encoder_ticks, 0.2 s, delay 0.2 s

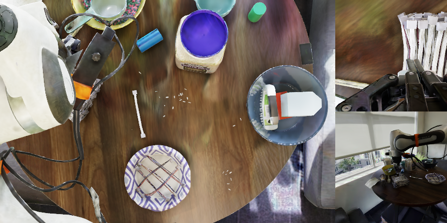R joints 5 46 15 -53 -11 98 -45, 740 172 71, 0 0 -100, -89 46 0, 4. Camera 614 -64 852, 5 3 -100, 0 -100 -3
2107,2572,2220,1446,1919,3158,1541,4

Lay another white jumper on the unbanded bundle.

2108,2572,2217,1446,1919,3159,1545,17
